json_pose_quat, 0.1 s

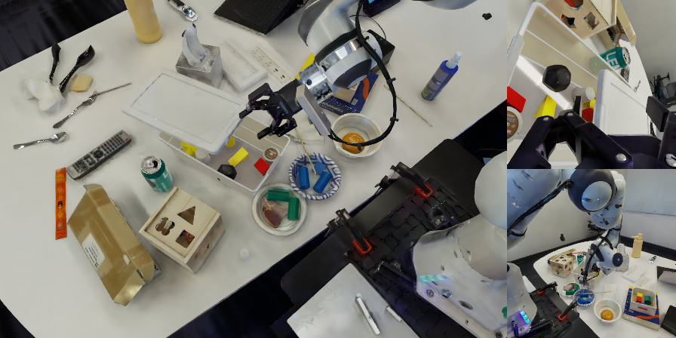R 528 103 185, 28 82 -50, 55 29 79, 76. Camera 151 400 896, 35 -28 -89, -63 -78 0
{"arm": {"position": [0.528, 0.103, 0.185], "rotation": [0.028, -0.323, -0.802, -0.501], "gripper": 0.076}}

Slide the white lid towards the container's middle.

{"arm": {"position": [0.553, 0.136, 0.163], "rotation": [0.026, -0.334, -0.771, -0.542], "gripper": 0.077}}
